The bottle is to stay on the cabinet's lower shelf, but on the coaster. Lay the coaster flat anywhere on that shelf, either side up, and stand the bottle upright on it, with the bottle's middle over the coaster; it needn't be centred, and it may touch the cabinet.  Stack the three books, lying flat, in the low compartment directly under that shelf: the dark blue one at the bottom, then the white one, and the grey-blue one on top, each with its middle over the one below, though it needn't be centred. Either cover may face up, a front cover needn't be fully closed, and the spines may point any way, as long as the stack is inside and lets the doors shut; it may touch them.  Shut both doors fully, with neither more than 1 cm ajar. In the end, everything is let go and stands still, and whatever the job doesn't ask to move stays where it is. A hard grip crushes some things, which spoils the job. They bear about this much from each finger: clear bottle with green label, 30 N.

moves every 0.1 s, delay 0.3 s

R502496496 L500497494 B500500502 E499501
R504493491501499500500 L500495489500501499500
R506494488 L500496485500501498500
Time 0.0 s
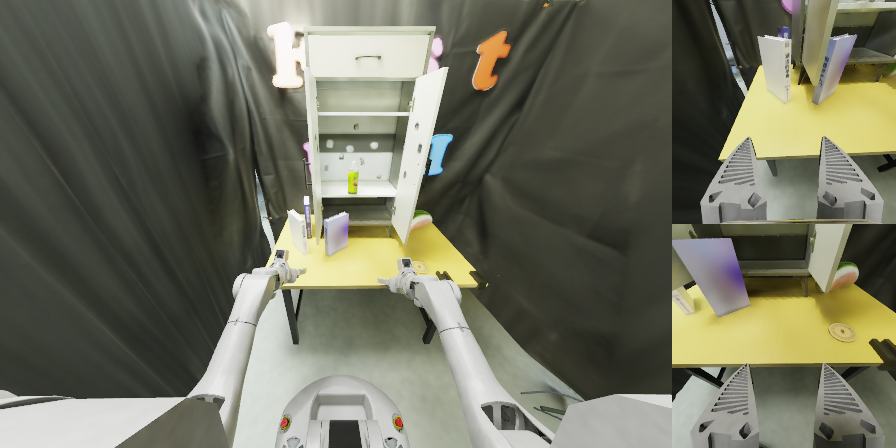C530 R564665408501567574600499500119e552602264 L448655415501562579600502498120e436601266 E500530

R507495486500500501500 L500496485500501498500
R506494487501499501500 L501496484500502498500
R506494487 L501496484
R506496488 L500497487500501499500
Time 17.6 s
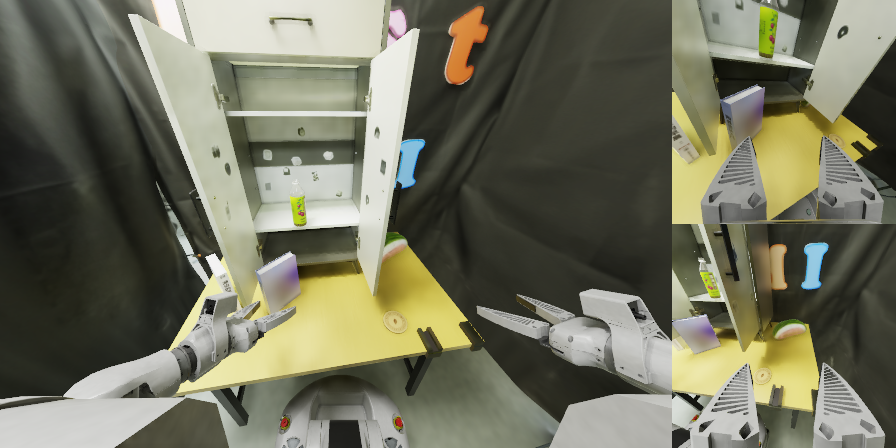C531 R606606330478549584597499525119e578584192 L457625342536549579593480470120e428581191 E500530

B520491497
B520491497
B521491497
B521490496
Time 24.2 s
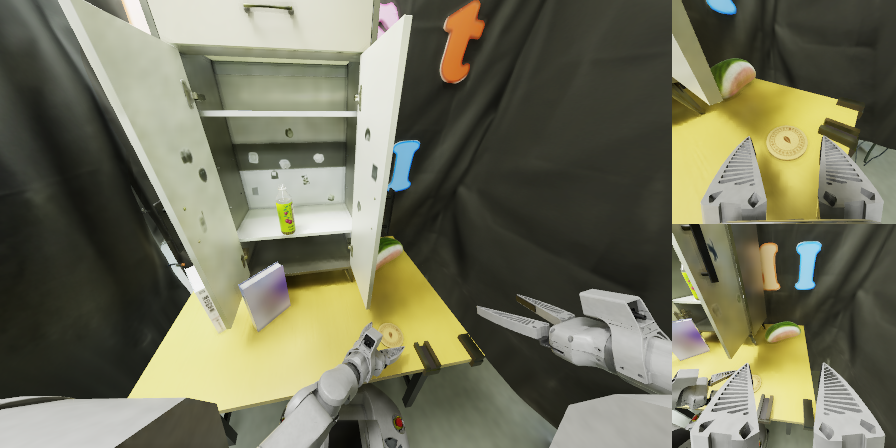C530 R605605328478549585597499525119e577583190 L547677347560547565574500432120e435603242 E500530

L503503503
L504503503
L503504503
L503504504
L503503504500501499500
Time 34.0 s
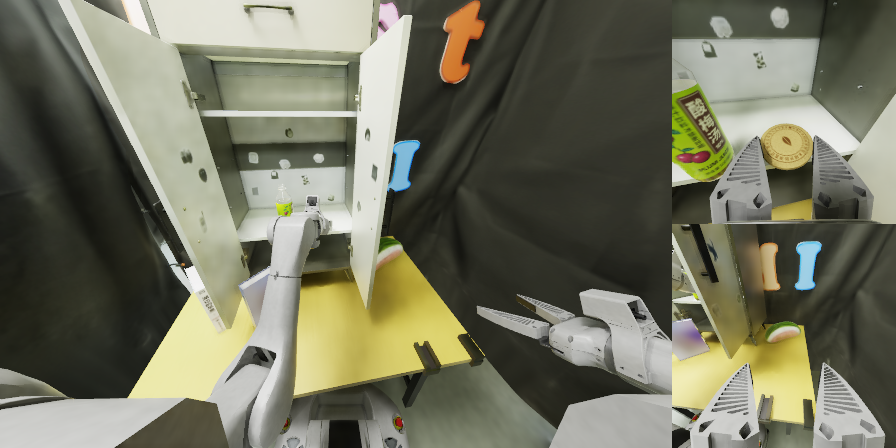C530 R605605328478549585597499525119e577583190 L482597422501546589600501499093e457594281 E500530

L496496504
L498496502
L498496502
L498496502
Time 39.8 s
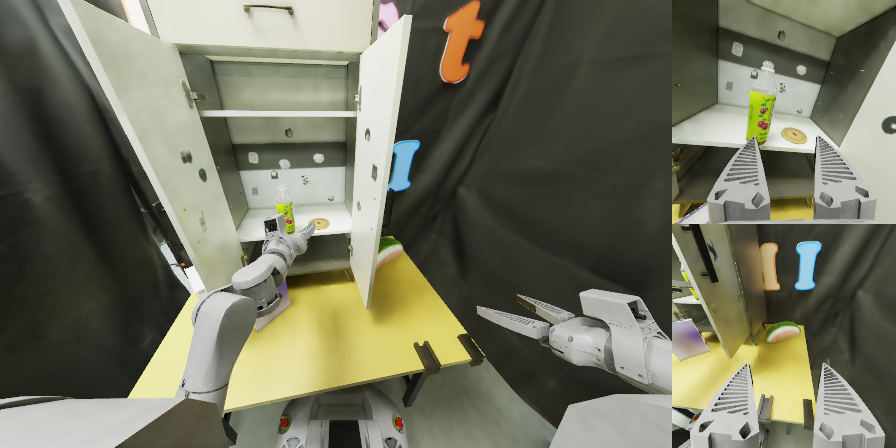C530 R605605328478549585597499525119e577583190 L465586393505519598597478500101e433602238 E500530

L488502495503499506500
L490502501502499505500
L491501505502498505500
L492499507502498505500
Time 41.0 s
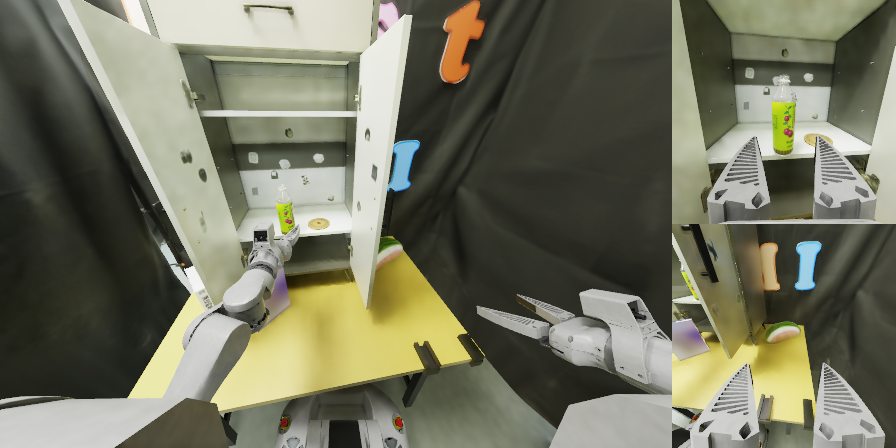C530 R605605328478549585597499525119e577583190 L452586394495509599600498505101e423599233 E500530

hold
hold
hold
hold
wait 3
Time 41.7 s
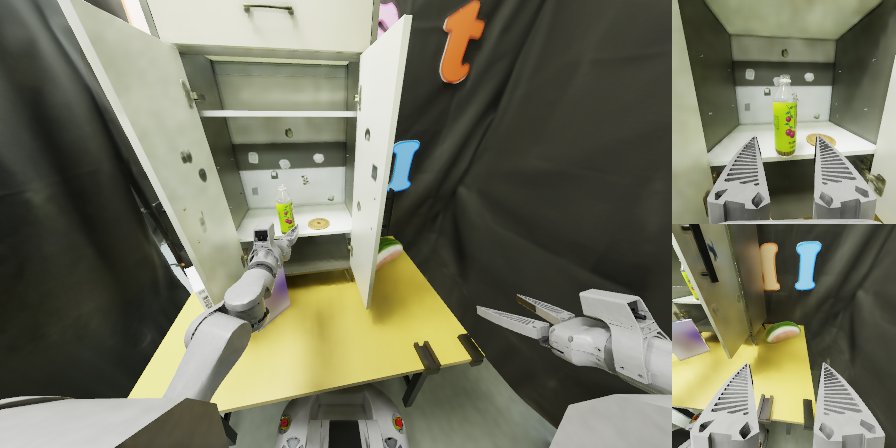C530 R605605328478549585597499525119e577583190 L451586395495508600600500505101e423599234 E500530

L499500510
L498499521501499500500
L498498526
L498497526
L499497524
L500498522
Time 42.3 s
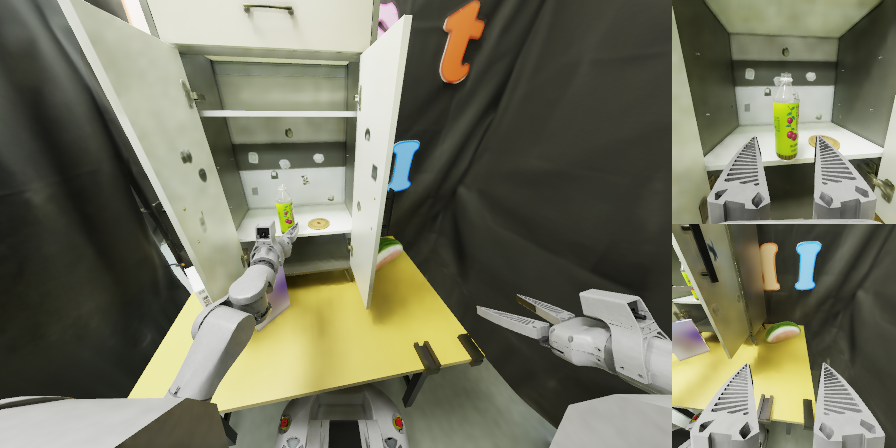C530 R605605328478549585597499525119e577583190 L451586400494508599600501506101e423599238 E500530

L500500520
L500501519501501499500
L501500512
L501499510
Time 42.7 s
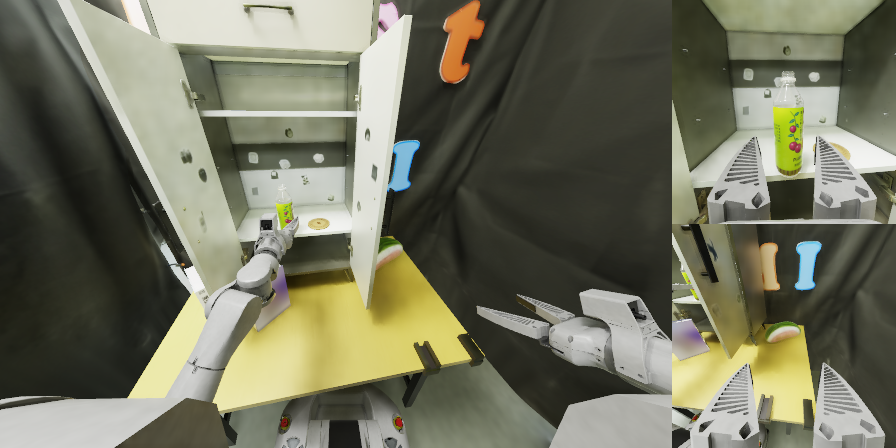C530 R605605328478549585597499525119e577583190 L449585410493507600600501507101e424600248 E500530

L501499511
L502499511
L502499506
L503500505
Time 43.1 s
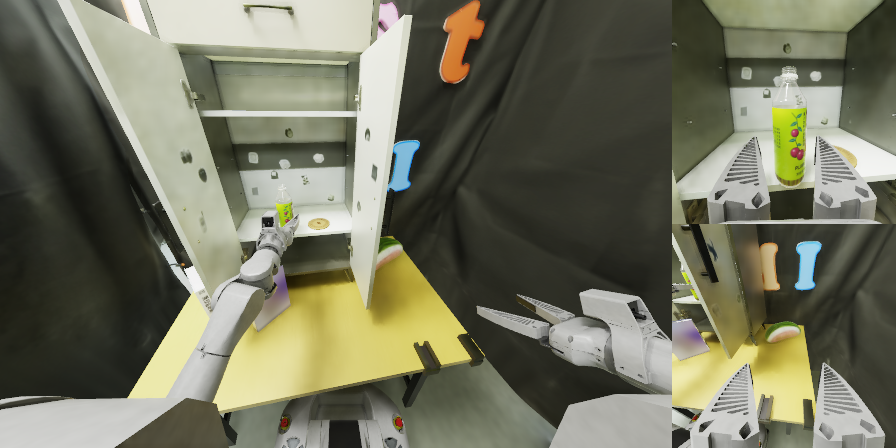C530 R605605328478549585597499525119e577583190 L449585414493506600600501507101e424599251 E500530

L503500505
L503500506
L503500506
L504500506
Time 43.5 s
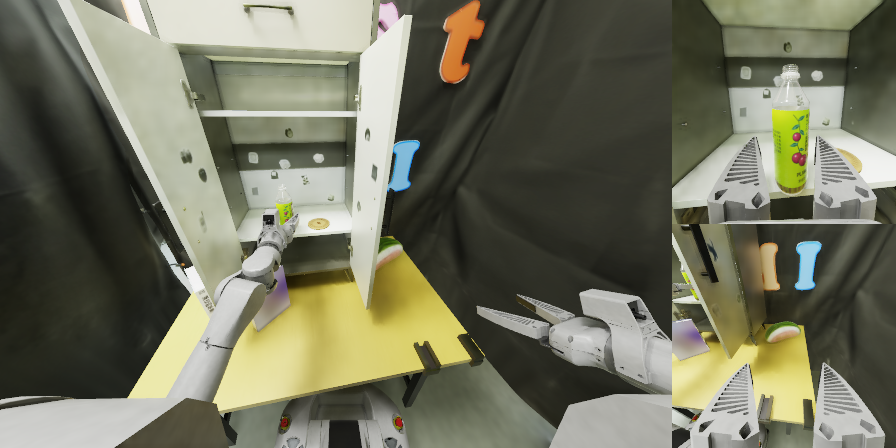C530 R605605328478549585597499525119e577583190 L448585417493506600600501507101e424599254 E500530

L504500506
L503500503500501499495
L503500501500501499495
L503500500499500499494
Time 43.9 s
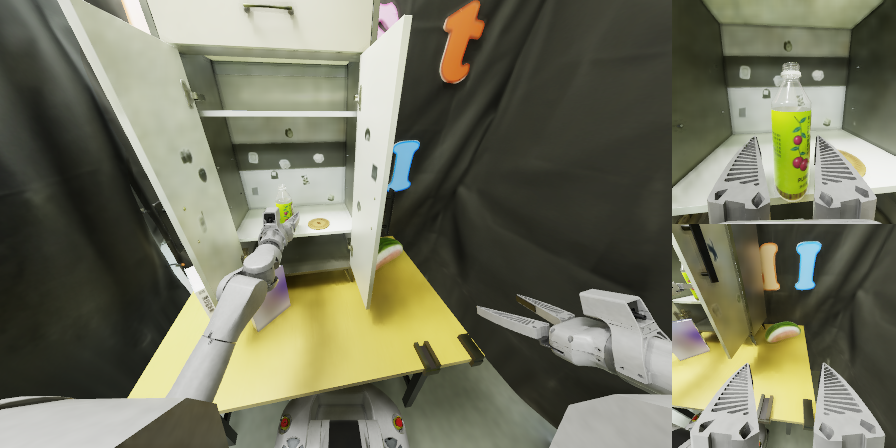C530 R605605328478549585597499525119e577583190 L448585420493506600600501507101e425599256 E500530

L503500500499500499494
L503500500500501499494
L503501499500501499494
L501501499500500500494
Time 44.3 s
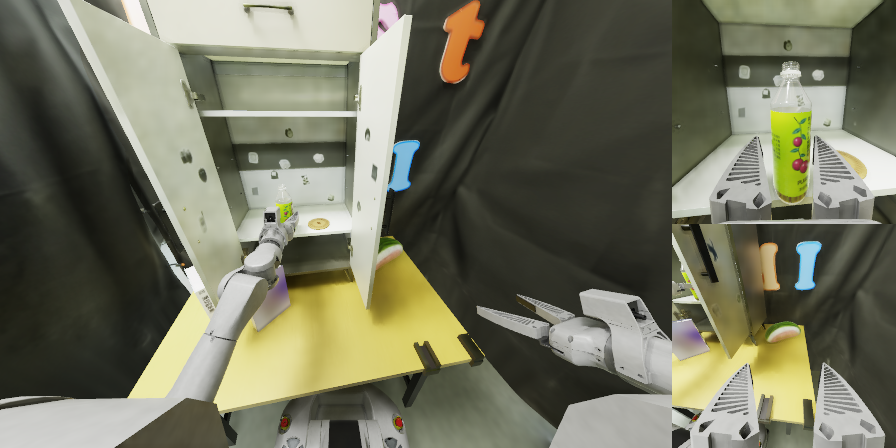C530 R605605328478549585597499525119e577583190 L448585420493506600600501507093e425599257 E500530

L500502499500500500494
L500502500500500500494
L500501500500500500494
L500500500500500500494
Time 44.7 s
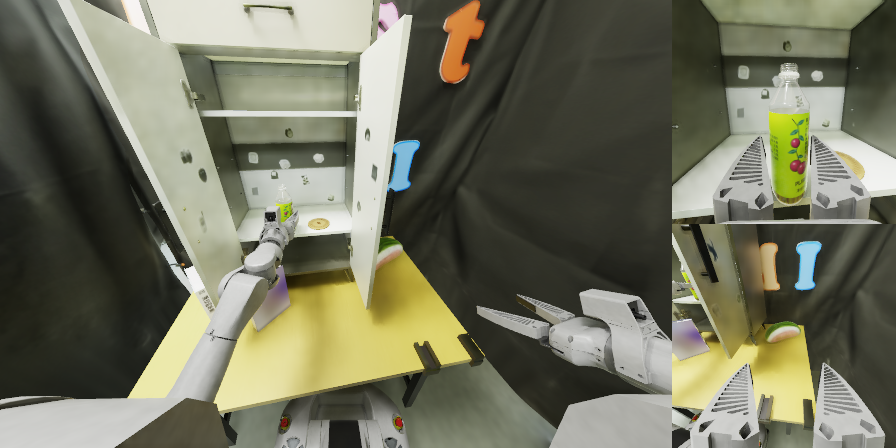C530 R605605328478549585597499525119e577583190 L449585420493506600600500507083e425599257 E500530

L500500500500500500494
L500500500500500500494
L500500500500500500494
L500500500500500500494
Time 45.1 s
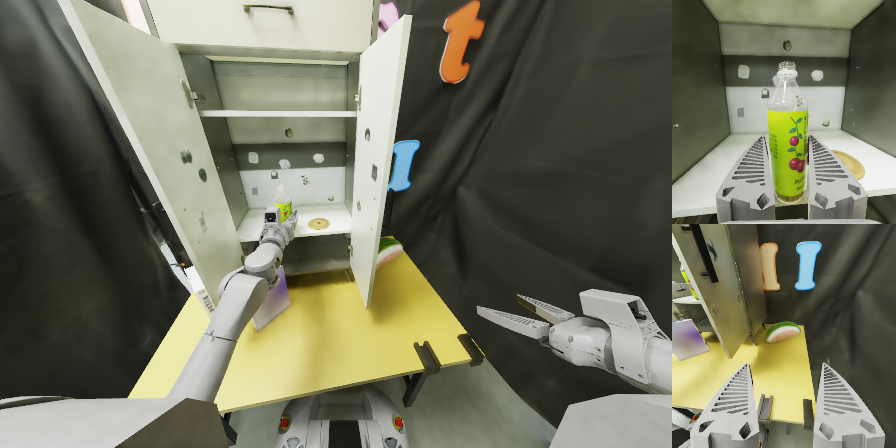C530 R605605328478549585597499525119e577583190 L449585420493506600600500507074e425599257 E500530

L500500500500500500494
L500500500500500500495
L500500500500500500495
L500500500500500500507
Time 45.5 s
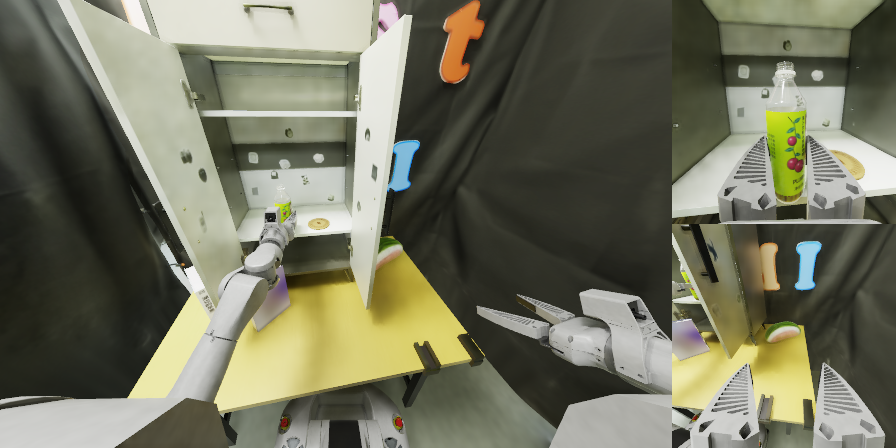C530 R605605328478549585597499525119e577583190 L449585420493506600600500507068e425599257 E500530

hold
hold
hold
L502492501
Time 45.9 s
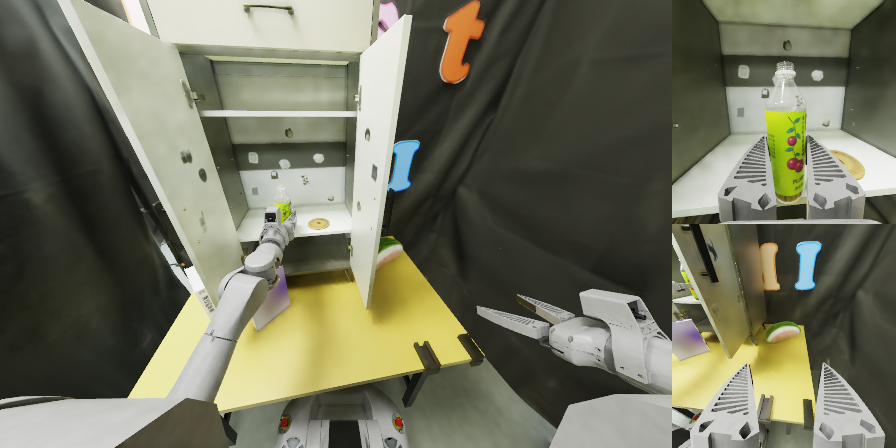C530 R605605328478549585597499525119e577583190 L449585420493506600600500507068e425599257 E500530

L503484501499501500500
L510481507
L515482512501501500500
L522488515501502499500
L521492515501502500500
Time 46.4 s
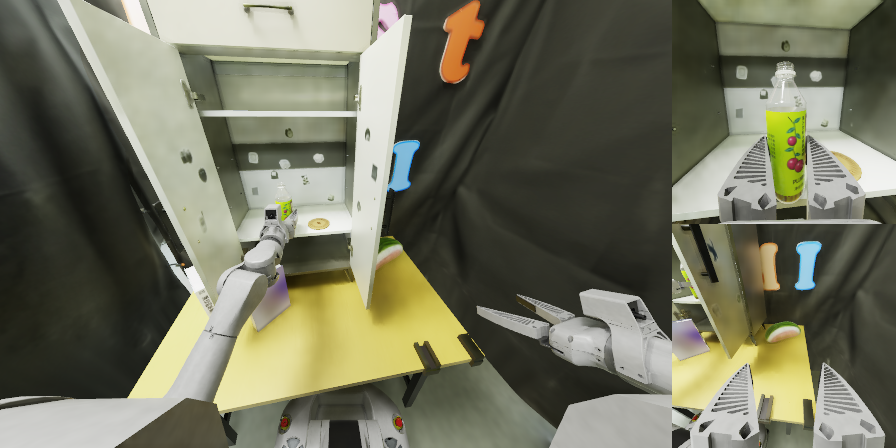C530 R605605328478549585597499525119e577583190 L451582421494507600600500506068e426599260 E500530

L521494515
L521494516501501500500
L522494516
L522495515501501500500
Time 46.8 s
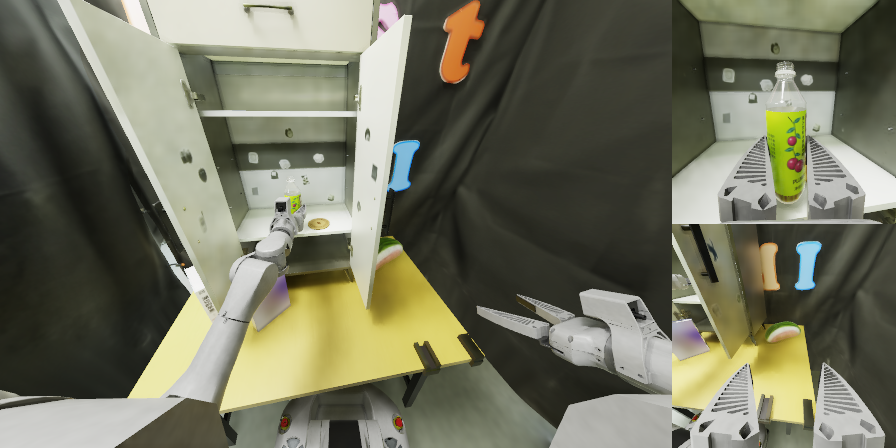C530 R605605328478549585597499525119e577583190 L459580426497507600600500503068e428598266 E500530

L522496515501502500500
L521497515
L513496510
L510497508501500500500
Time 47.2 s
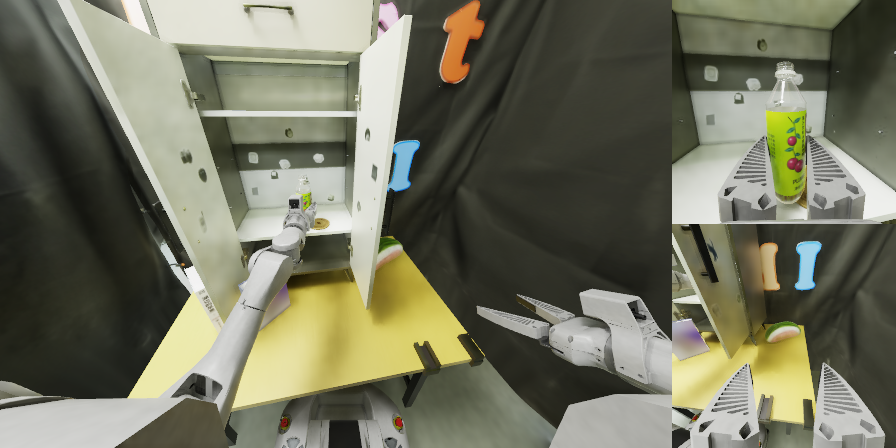C530 R605605328478549585597499525119e577583190 L470580432500507600600499500068e433597273 E500530

L511499508500501501500
L512500508
L508498506
L506500505
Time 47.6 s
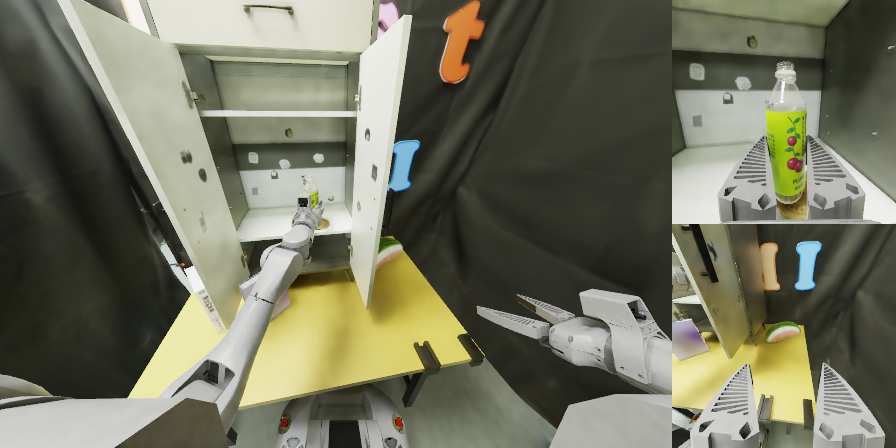C530 R605605328478549585597499525119e577583190 L476581436502507600600500498068e436595277 E500530

L504500504
L504501503
L503500503
L501499502
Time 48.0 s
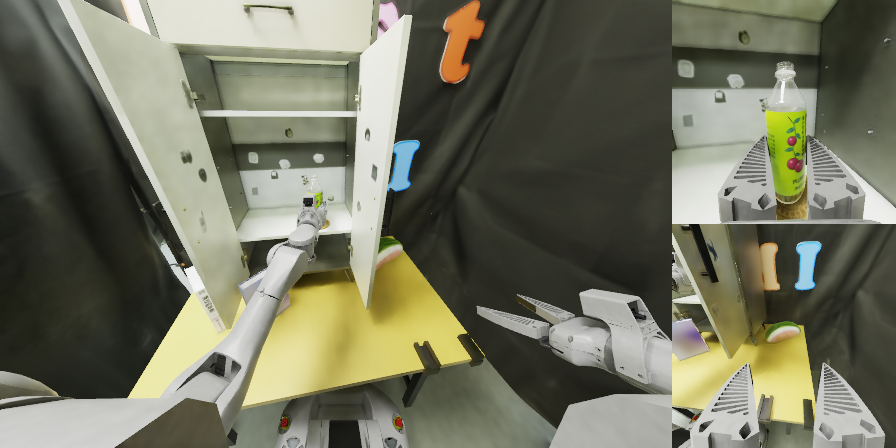C530 R605605328478549585597499525119e577583190 L480582438502508600600500498068e437595279 E500530

L500499501
L499501501
L499503501
L499502500500500500532
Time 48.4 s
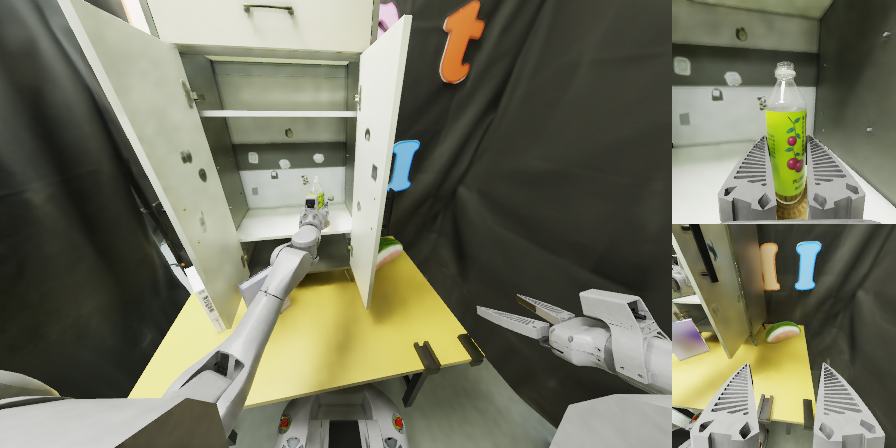C530 R605605328478549585597499525119e577583190 L481583438502507600600500498068e438594280 E500530

L499501499500500500532
L499501499500500500518
hold
hold
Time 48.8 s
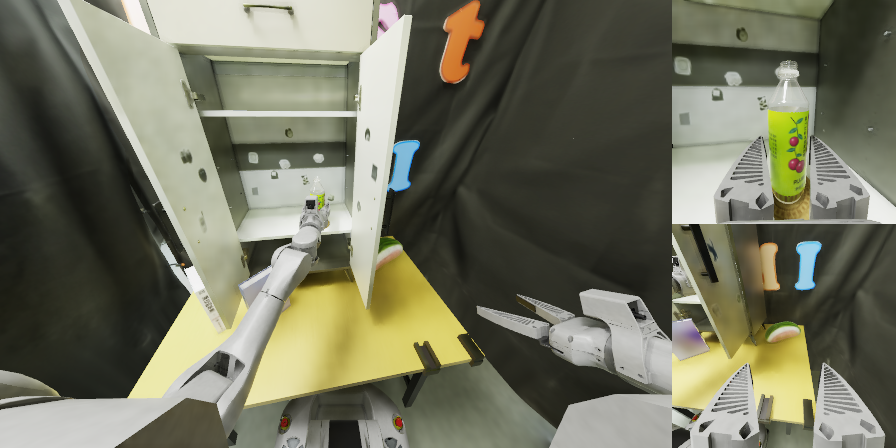C530 R605605328478549585597499525119e577583190 L481584438502507600600500498089e438595280 E500530

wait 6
L500499490
L500499480
L499503470
L499505464
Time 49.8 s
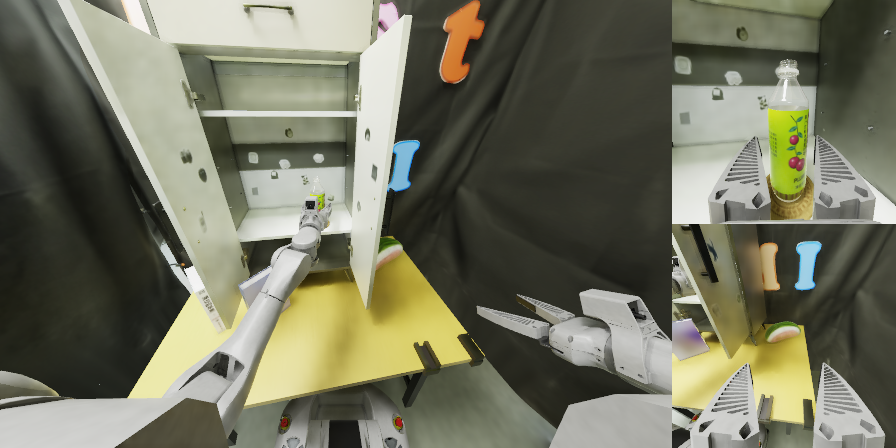C530 R605605328478549585597499525119e577583190 L481583437502506600600499498099e437595277 E500530

L500505476
L499506476499500502500
L497504469
L497506467
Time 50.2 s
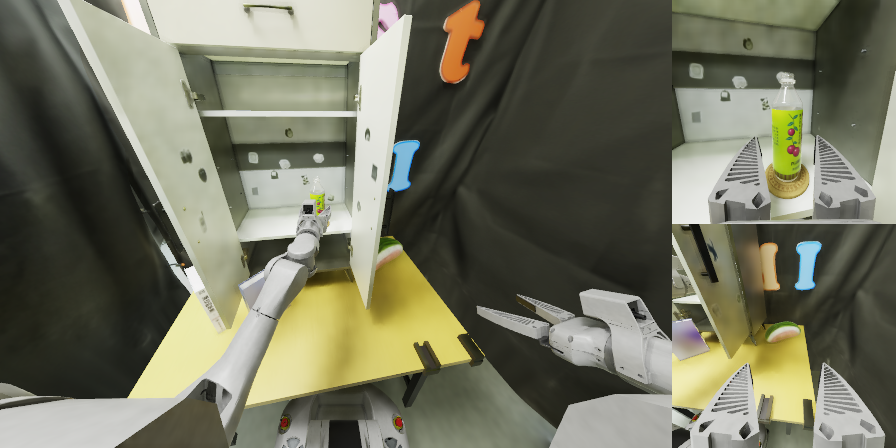C530 R605605328478549585597499525119e577583190 L480583426502506600600499498099e436599269 E500530

L495509467498499502500
L493510465497498503500
L493509468498498503500
L491510469497498503500
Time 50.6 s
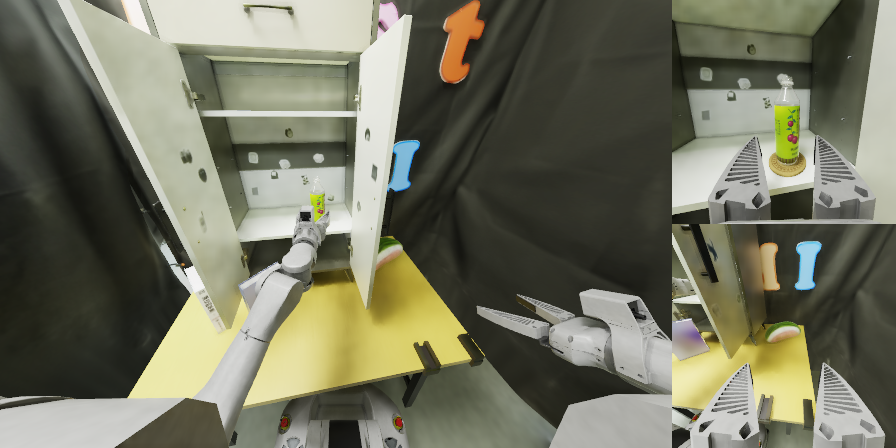C530 R605605328478549585597499525119e577583190 L479583416502506600600500498099e433600261 E500530

L488512467496498503500
L489511470496498503500
L486512470496497504500
L484513469495497504500
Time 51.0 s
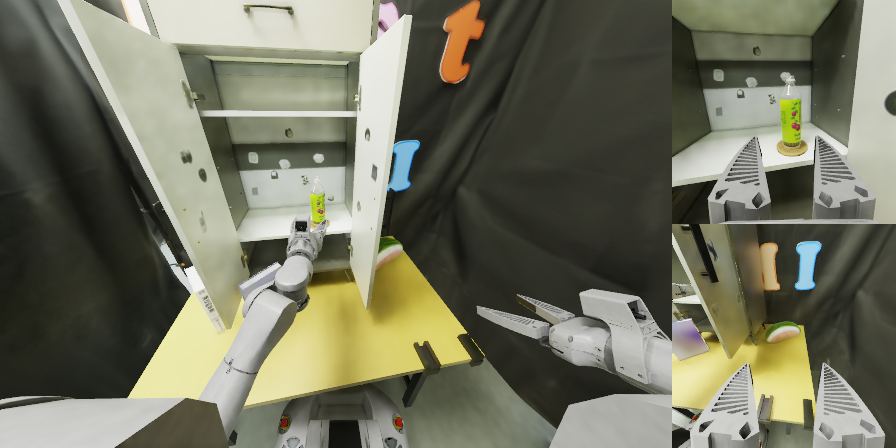C530 R605605328478549585597499525119e577583190 L476586403500509600600504500099e431601251 E500530

L487513471495498503500
L484513472495497503500e499498473
L481514470494497503500e499497471
L484514472494498501500
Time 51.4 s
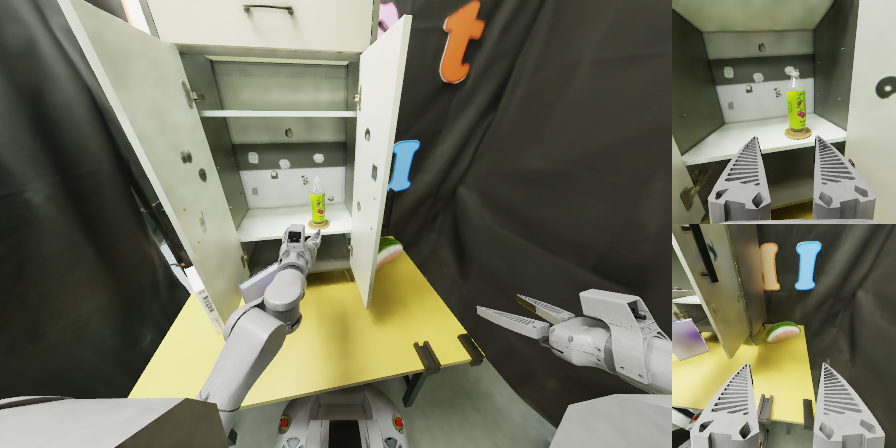C530 R605605328478549585597499525119e577583190 L471589391496514599600508503099e428601240 E500530

L483513472494498501500
L482515471493498501500
L484515473494499501500
L484515473495499500500
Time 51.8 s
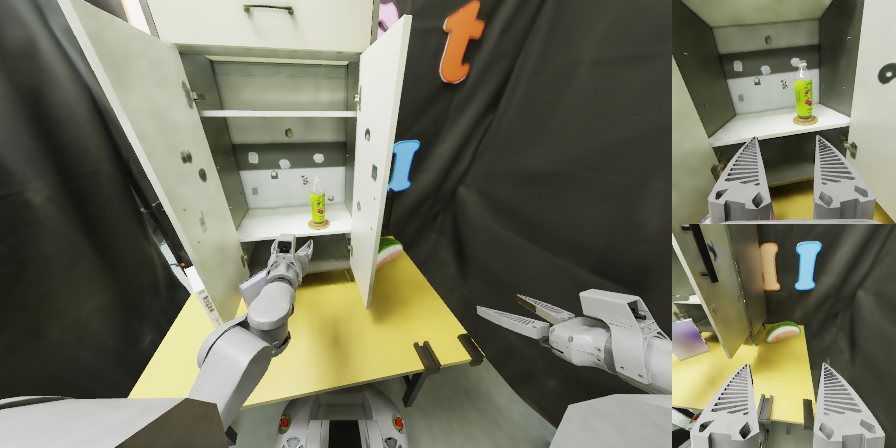C530 R605605328478549585597499525119e577583190 L464593380492520598599511506099e427600230 E500530

L484516471494499499500
L486514473495499499500
L485515473495499499500
L483516471495499499500
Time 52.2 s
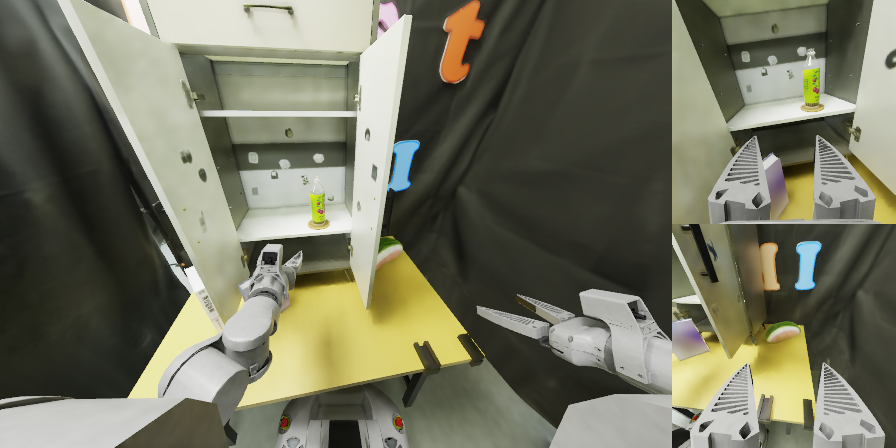C530 R605605328478549585597499525119e577583190 L455598369489528595599512508099e424595218 E500530

L485514473496499499500
L486515473496499499500
L483515472496499499500
L485514474497499499500
